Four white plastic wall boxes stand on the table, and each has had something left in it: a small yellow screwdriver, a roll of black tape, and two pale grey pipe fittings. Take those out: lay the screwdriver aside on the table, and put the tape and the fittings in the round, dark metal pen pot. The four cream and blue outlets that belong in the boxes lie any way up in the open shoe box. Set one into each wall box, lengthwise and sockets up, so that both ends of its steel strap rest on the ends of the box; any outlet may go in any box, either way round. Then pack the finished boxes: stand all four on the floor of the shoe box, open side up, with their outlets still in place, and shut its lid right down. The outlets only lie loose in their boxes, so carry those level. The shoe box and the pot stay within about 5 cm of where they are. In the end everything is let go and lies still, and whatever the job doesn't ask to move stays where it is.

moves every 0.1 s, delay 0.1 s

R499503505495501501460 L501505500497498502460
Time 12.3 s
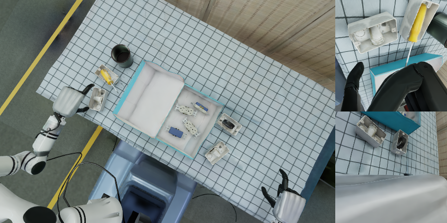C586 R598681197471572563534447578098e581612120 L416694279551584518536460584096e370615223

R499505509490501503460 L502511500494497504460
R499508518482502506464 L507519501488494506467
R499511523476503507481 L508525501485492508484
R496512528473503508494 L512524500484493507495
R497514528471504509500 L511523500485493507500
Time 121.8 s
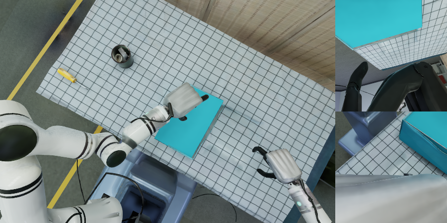C586 R583679216444582486477501597064e582584151 L521661264551580469570483570084e434577248

hold
hold
hold
hold
hold
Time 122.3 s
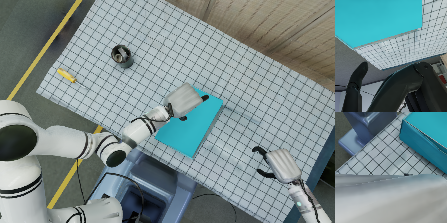C586 R583679216444582486477501597064e582584151 L521661264551580469570483570084e434577248

done
